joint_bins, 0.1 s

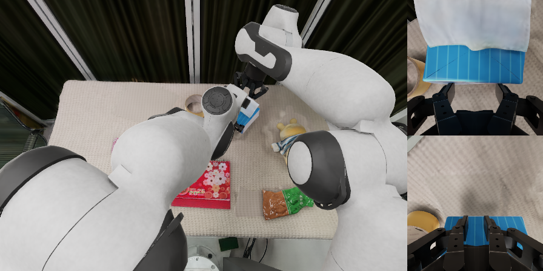R joints -3 47 10 -77 5 106 -10, 658 -161 105, -30 19 -93, -54 -84 1, 25. L joints -40 27 7 -123 -14 170 -33, 554 -98 101, 30 -19 -93, -55 -84 0, 60. Camera 168 10 878, 39 -3 -92, 3 -100 5

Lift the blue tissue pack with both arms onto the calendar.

127 117 129 109 135 139 135 74 144 123 113 119 125 130 144 180
